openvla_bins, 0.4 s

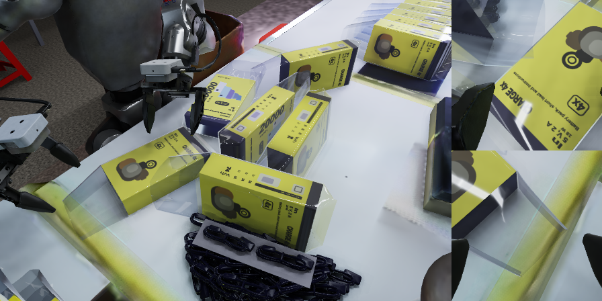R -250 52 478, 68 57 46, -13 71 -69, 81. L -98 -40 555, -9 99 -8, -96 -6 26, 80. Camera 446, -5 -71 -70

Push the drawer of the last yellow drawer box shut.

125 124 123 128 129 127 255 130 125 130 128 128 128 255
